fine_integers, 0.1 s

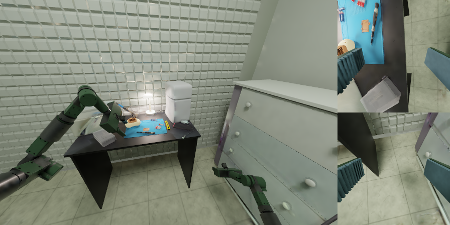R 678 -389 -225, 73 3 -69, 0 -100 -4, 86. L 676 268 154, 35 -27 -90, -93 -13 -33, 86. Base. Camera 131 5 539, 89 -1 -46, -1 -100 0
67761,-38870,-22463,-28512,263,-12308,8588,67576,26841,15415,-22257,20370,-7024,8583,0,0,0

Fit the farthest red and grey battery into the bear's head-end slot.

67758,-38876,-22464,-28511,268,-12312,8588,67587,26854,15404,-22266,20365,-7019,8587,942,-300,-57
